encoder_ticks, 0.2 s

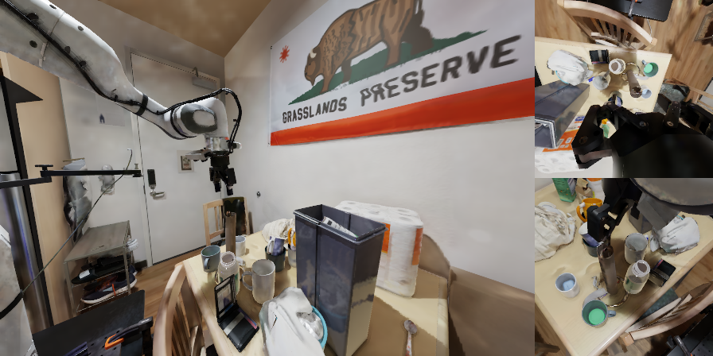R joints 22 -16 -8 -126 -3 115 6, 479 114 392, 9 1 -100, -14 99 0, 87. Camera 250 -452 530, 62 78 -12, 78 -62 0
2298,1866,1962,615,2013,3358,2122,87

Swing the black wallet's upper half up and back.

2297,1860,1963,609,2015,3361,2122,88
